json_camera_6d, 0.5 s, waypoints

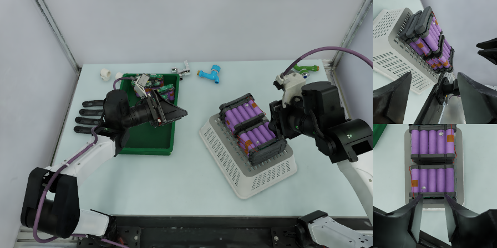R 246 -3 776, -30 -24 92, 90 -39 19, 31. L -22 -32 876, 89 -33 32, 28 -14 -95, 67. Camera 963, -6 -54 -84
{"right": {"position": [0.246, -0.003, 0.776], "rotation": [-0.315, -0.887, -0.338, 0.899, -0.392, 0.193], "gripper": 0.031}, "left": {"position": [-0.022, -0.032, 0.876], "rotation": [-0.353, -0.935, 0.033, 0.284, -0.141, -0.949], "gripper": 0.067}}

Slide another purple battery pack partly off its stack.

{"right": {"position": [0.246, -0.003, 0.776], "rotation": [-0.315, -0.887, -0.337, 0.899, -0.392, 0.193], "gripper": 0.030}, "left": {"position": [0.073, 0.006, 0.914], "rotation": [-0.381, -0.760, 0.526, -0.050, -0.551, -0.833], "gripper": 0.067}}
